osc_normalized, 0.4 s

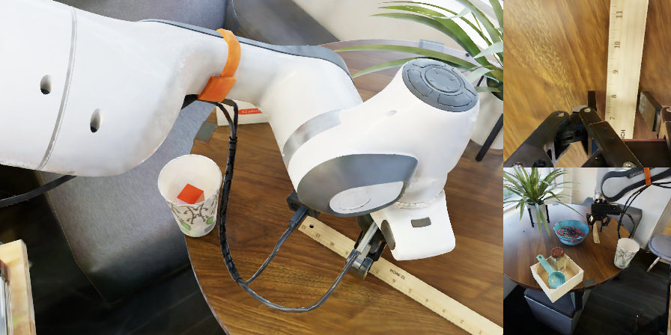R 656 -56 16, 0 1 -100, 83 56 0, 47. Camera 394 -283 639, 21 56 -80, 94 -35 0

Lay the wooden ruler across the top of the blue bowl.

[-0.003, 0.001, 0.000, 0.000, 0.000, 0.000, -0.07]
